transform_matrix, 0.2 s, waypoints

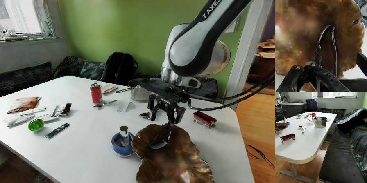R 507 251 104, 4 22 -97, 99 10 6, 69. Camera 242 568 439, 71 -56 -43, -63 -77 -3
matrix: -0.112 0.993 0.039 0.507 0.970 0.100 0.222 0.251 0.216 0.063 -0.974 0.104; gripper: 0.069

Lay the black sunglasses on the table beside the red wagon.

matrix: -0.039 0.984 0.172 0.476 0.999 0.039 0.001 0.248 -0.006 0.172 -0.985 0.115; gripper: 0.068
